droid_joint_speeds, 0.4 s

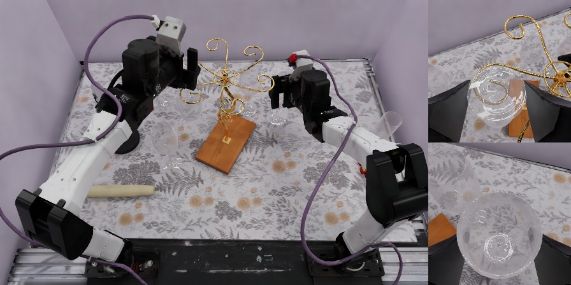R joints 16 95 61 14 -1 1, 475 -166 179, 90 27 -34, 29 -96 -1, 76. L joints -25 83 85 -18 0 -1, 412 113 353, 88 -41 -26, -42 -91 1, 68. Camera -169 26 934, 52 2 -86, 0 -100 -3

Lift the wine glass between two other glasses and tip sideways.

[-0.01, 0.00, 0.01, -0.01, -0.01, 0.00, 0.32, 0.00, 0.00, 0.00, 0.00, 0.00, 0.00, 0.39]
